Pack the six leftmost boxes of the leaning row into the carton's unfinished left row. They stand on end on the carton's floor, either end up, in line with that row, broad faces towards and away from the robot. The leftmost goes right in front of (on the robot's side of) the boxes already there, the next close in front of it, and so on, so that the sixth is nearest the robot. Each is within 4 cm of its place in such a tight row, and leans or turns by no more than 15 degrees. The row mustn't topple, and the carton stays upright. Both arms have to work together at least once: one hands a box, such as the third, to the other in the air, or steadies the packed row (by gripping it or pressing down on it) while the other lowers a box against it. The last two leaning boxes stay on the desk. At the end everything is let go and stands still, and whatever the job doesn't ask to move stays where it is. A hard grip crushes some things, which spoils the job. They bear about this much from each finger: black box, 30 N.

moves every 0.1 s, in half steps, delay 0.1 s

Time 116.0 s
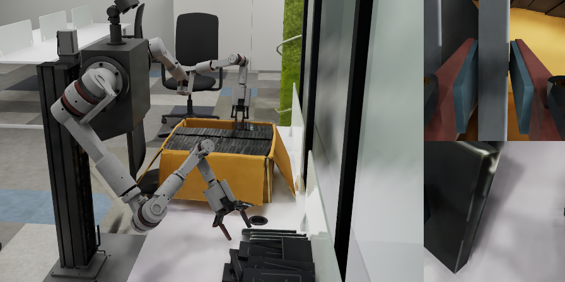C520 R527718619554580473423533446077e448676565 L529684792493595469400494504019e464633861

R491482491515472483494
R489484489513472483488
R489484489515470483490
R489484487515472483488
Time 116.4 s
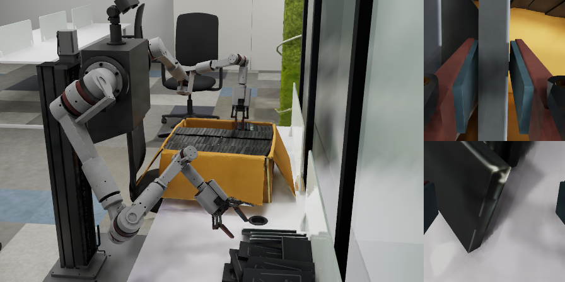C520 R526714620566574493439548436067e437673548 L529684792493595469400494504019e464633861

R486486483513472483491e416462411
R487486487513470485488e414454415
R487488485515472485491
R489486485515472483488
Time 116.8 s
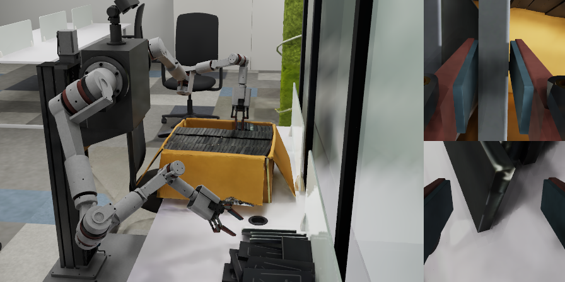C520 R524710619575564517462562432053e421664530 L529684792493595469400494504019e464633861

R488486483513472483491
R493494485507486491494
R497502486e483494493
Re492506505
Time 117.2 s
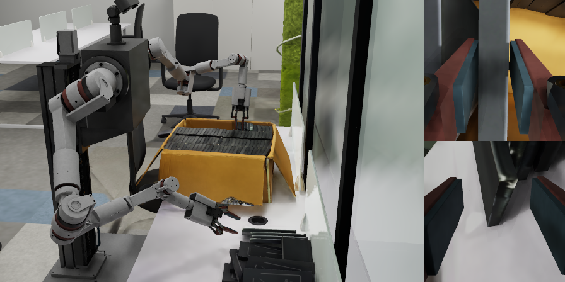C520 R523708617576555533478570432042e411654518 L529684792493595469400494504019e464633861

hold
hold
hold
R508510503502490496494
R516518505503480492494
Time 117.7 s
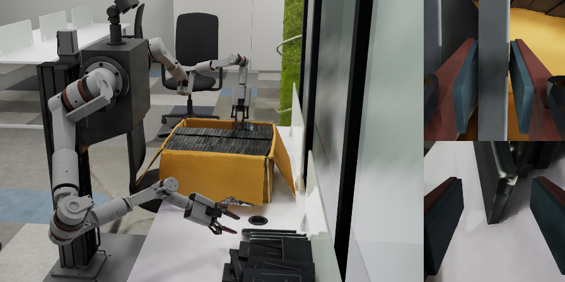C520 R522708618576555535480571433041e410654518 L529684792493595469400494504019e464633861

R516520497501482492500
R518516500502490496492e500502500
R519516508502492498494e503514512
R519516512502494498495
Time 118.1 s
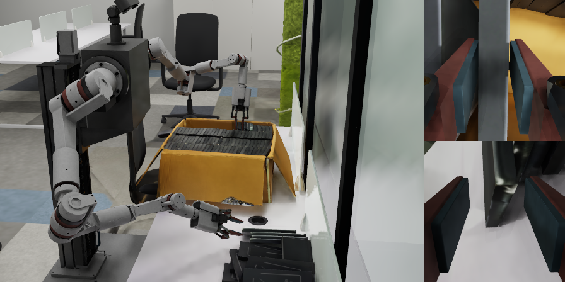C520 R526712619574550544492573432033e412652516 L529684792493595469400494504019e464633861

R521518510502494496500
R521514510502492496500
R510510503500496500494
R504502500500500500494e496506504
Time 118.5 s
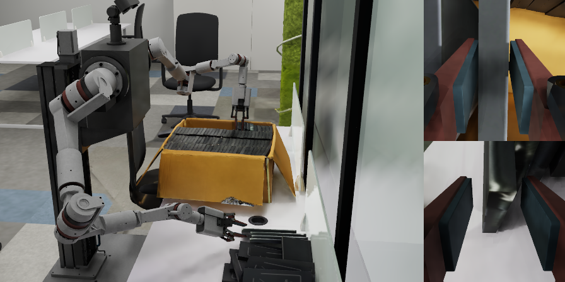C520 R529715621573548549496574432030e415653517 L529684792493595469400494504019e464633861

R500500502500500500488e491508507
R498502502500500500488
R500500500500500500488
R500500500500500500491
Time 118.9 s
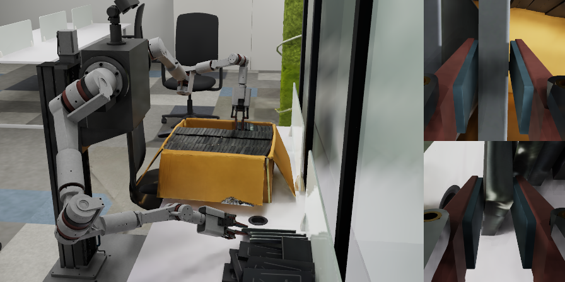C520 R530715621573548549496574433016e415653518 L529684792493595469400494504019e464633861

R500500500500500500492
R500500500500500500494
R500500500500500498495
R500500500500500500495
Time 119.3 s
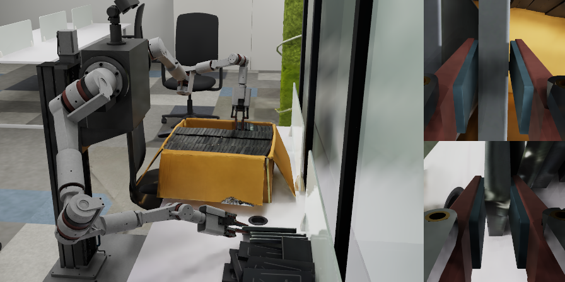C520 R530714622573547549497574433013e415653518 L529684792493595469400494504019e464633861

hold
R500496500500500500504 L500496500
R500492500 L502492500
R500476500 L506478499
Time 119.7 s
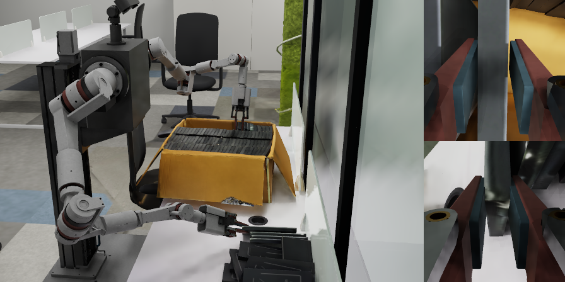C520 R530714622573548549496574433012e415653518 L529684791493595469400494504019e465632861

R500462500 L508466499
R499432510497496494500e491492495 L515438489496502500500
R502404518497492488500e495490492 L520414478494502501500
R499404532496488482500 L520414456486504499500
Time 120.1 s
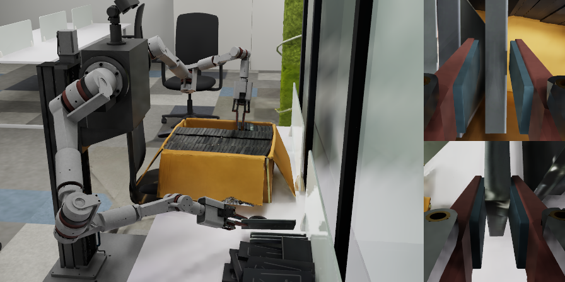C520 R529704623573548550500572431012e414652516 L531674790492594467400494505019e469630860

R498416540492482477500 L514424434478510500500
R496422549492480475500 L510430427476510500500
R496426549492480475500e514500501 L510432427476510500500
R494428551492480473500e516502503 L508436429478510502504
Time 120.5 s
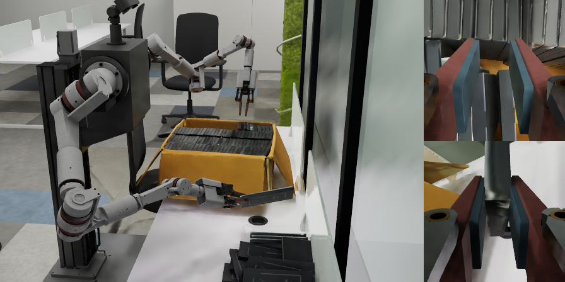C520 R529688631573539556521566428012e417649515 L533658777489588454401494512019e478628855

R496428547492480473500 L510434427478510502500
R494430549492480475500 L510434427476510502506
R496428549492480475500e532494501 L508434427476510502506
R496428551492480473500e534494503 L508436427476510502506
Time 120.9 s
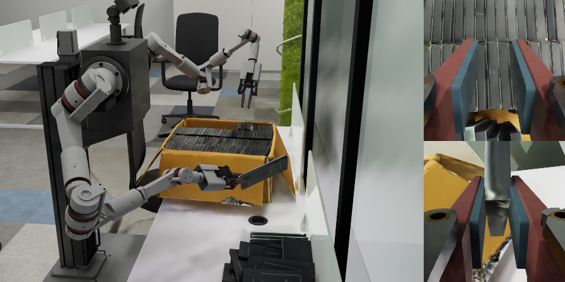C520 R527672642570529566547552428012e424647514 L535643760483578439402495521022e487628847

R496428551492480475500 L508436427476510502505e537494465
R496426551492478473500 L508436427478510502506e537494463
R496424549492478473500e547484504 L508436429478510502505
R494428549492480475500e547488508 L506434429476510502506
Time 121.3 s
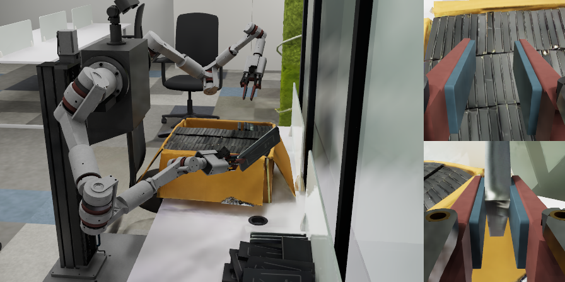C520 R526657653563520575567535434012e434642514 L536629745477566429404498529025e495628838

R494426551492480475500 L506434429476510502505
R496426549490480473500 L506434427476510502506
R496426549492480473500e563462506 L506434427476510502505
R494426551492478473500e563460510 L508434427478510502506
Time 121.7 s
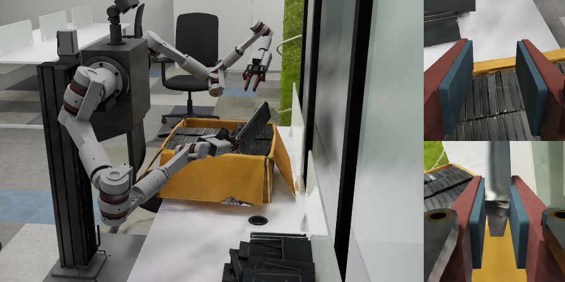C520 R524642663554514583581515444012e447636515 L537616730470552420407501536028e503628827

R494428551492478475500 L508436427478510502505
R496428549492480475500 L506434429476510502506
R494428549492480475500 L504434429476510502505
R497454530497488486500 L502462458486506501505
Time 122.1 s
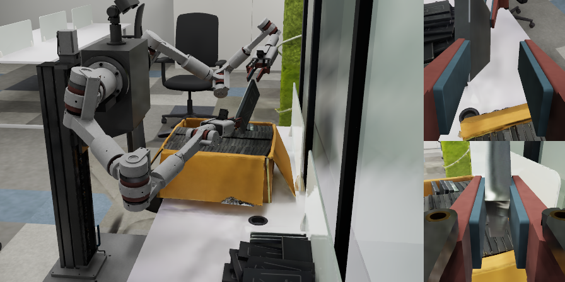C520 R523628673543512590590494458012e457630518 L539602715463537415409507542032e509627817

R499484508e505512510 L501490488
R500498500e496510504
hold
hold
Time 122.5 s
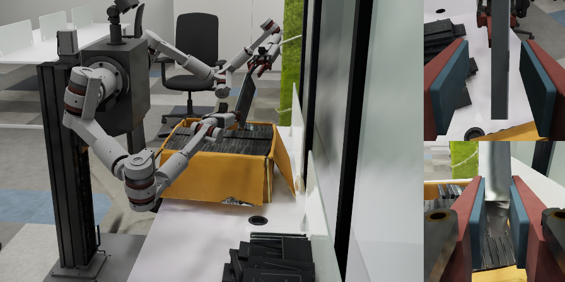C520 R523626675542511590591492459012e460632521 L539600713463535414410508542032e510627813

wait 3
R503492510 L500502500
R506484518 L498502502
R508478521e513538533 L498502502
R508480521e509546537 L500502502
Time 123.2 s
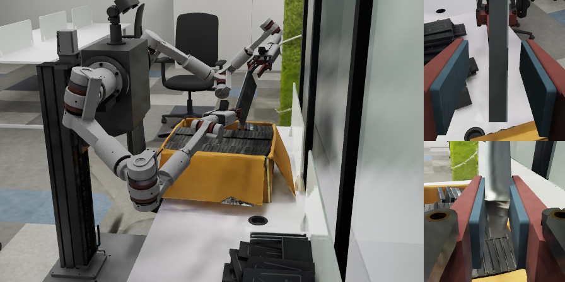C520 R524623677542511590591493459012e462634523 L539600713463535414410508542032e510627813

R503488514
R503488514 L500502502500500500494
R505486516e507534534 L500504502500500500494
R506484520e506544542 L500504502500500500494
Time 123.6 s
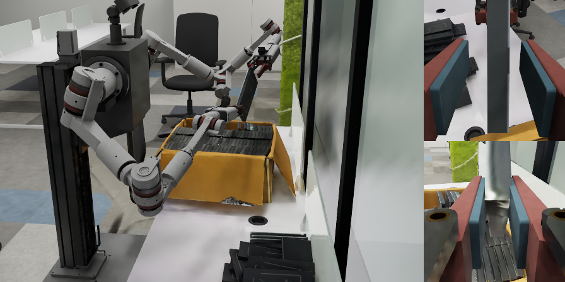C520 R525620680542511590591493459012e464640529 L539600713463535414410508542030e510627814

R506484518 L500502502500500500495
R505486516 L500502502
R503492508e499534530
R500496504e492534525 L500500502500500500494
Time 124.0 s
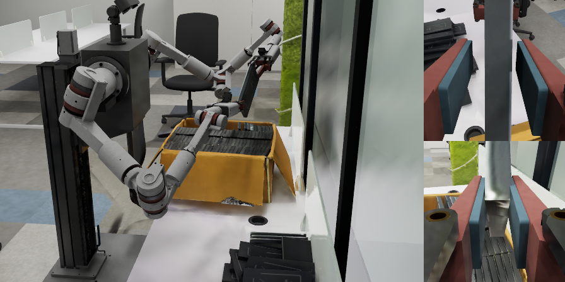C520 R527618683542511590591492459012e465645534 L539601713463535414410508542028e510627814

L500500500500500500494
L498500500500500500488
L498500500500500500488
L500500500500500500489
